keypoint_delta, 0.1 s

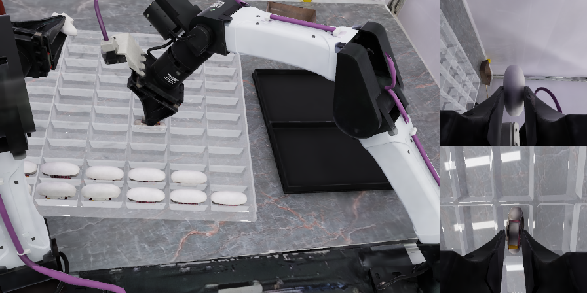R -28 674 612, -56 83 -7, -3 6 100, 20. L -190 534 657, 12 2 99, -2 -100 2, 22. Camera 713, 12 77 63, 99 -16 0

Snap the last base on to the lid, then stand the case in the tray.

R500504500500499501501500492 L500500500500522499499478500
